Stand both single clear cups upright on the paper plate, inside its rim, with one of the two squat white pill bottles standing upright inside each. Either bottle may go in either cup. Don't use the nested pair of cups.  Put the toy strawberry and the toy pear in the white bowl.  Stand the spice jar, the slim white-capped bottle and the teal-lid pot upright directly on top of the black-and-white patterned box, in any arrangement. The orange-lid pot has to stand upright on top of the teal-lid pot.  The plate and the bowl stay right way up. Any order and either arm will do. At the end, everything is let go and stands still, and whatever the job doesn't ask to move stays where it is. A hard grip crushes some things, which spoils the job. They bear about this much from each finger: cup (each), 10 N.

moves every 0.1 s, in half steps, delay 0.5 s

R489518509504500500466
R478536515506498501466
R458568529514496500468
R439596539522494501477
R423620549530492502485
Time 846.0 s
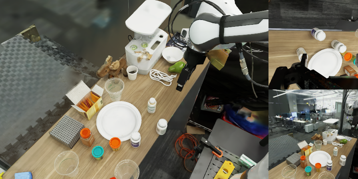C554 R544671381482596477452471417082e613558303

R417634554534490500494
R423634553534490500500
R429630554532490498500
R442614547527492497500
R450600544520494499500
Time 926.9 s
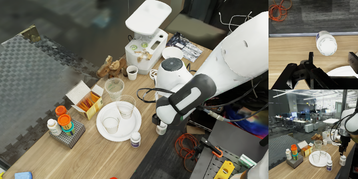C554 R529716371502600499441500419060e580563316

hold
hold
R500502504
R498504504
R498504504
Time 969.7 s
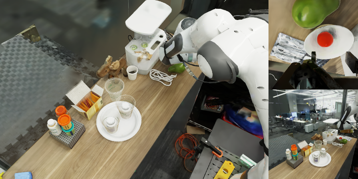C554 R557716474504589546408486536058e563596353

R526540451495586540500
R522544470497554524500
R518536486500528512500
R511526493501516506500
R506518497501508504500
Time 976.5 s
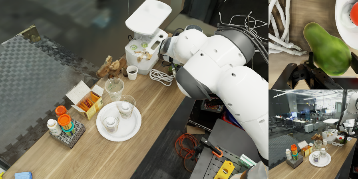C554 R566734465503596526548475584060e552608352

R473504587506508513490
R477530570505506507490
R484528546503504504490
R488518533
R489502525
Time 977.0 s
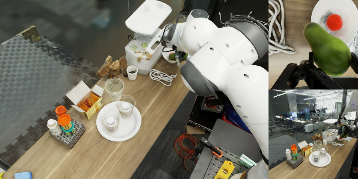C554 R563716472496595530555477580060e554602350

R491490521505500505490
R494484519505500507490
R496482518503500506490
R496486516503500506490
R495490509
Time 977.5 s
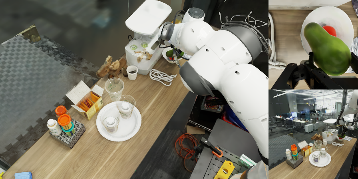C554 R561722478497595530557477579060e555608355

R494494501
R494496497
R495496495
R499496496
R500498496
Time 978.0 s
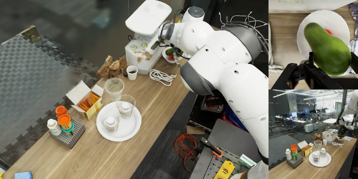C554 R561721481495595532558477578060e555609356

R503500494
R505500495
R505502495
R505500495
R502500496
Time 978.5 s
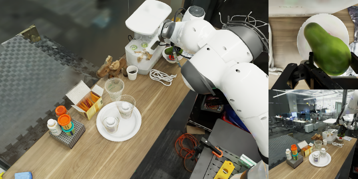C554 R559720482494595532558477578060e556609356

hold
hold
hold
hold
hold
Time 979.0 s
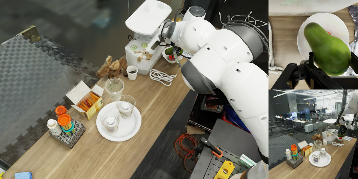C554 R560720481494595532558478579060e556608356

R500512500
R500524500
R500532502
R501538504
R505536509
R509532511
R508524513
R506518515
R506514515
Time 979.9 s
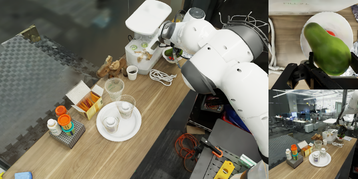C554 R559722479493595531558478579060e556608356

R504512517
R504512517
R504512515
R504512515
R502510514
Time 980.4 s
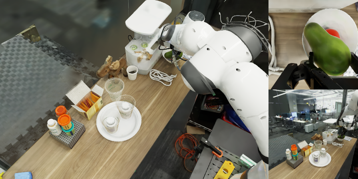C554 R559725479493595531558478579060e556610357

R499506510
R499502506
hold
hold
hold
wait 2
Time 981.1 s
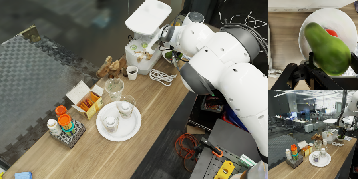C554 R560727481494595532557477579060e556612358

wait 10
R500498498500502500514
R500498498500502500511
R500498498500502500511
R500498498500500500506
hold
hold
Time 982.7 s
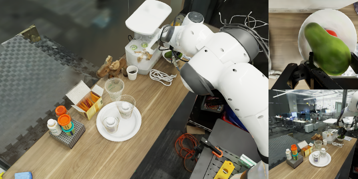C554 R560727481494595532558477578062e556612358

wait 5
R502474486
R505446474
R507402461
R506366448
R505360444498498500511
R503366440494498501511
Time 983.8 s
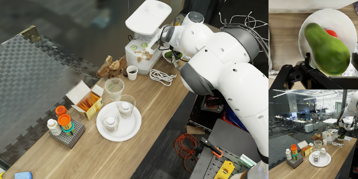C554 R560726481494595532558477578071e556610356

R505398446492500501510
R506426454492500501500
R506460468494500499500
R504484480
R503496488
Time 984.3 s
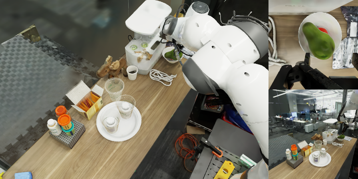C554 R561705476495593535558474577080e555599349

R503500494
hold
R500496500
R498494502
R498494502
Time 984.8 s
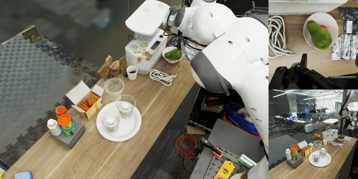C554 R561696471493594533558476578082e557589342

R498494504
R498496504
R498498504
R498500504
hold
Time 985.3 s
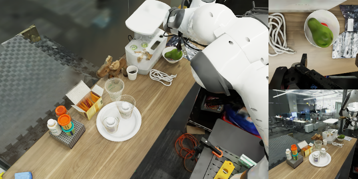C554 R562696470495594532558476578082e557589342

hold
hold
hold
hold
hold
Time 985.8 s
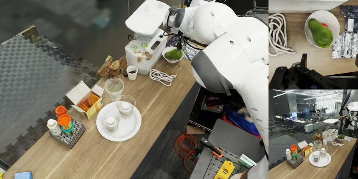C554 R561695470494595532558477578082e557589342

hold
hold
hold
hold
hold
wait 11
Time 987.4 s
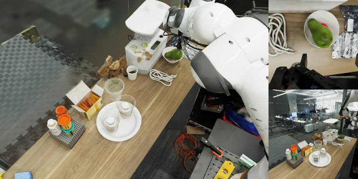C554 R562696471495595532558477578082e557589342

hold
hold
hold
hold
hold
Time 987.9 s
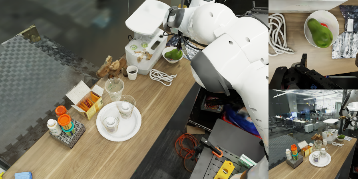C554 R562696471495595532558477578082e557589342

hold
hold
hold
hold
hold
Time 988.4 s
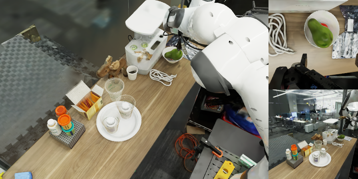C554 R562696471495595532558477578082e557589342

done
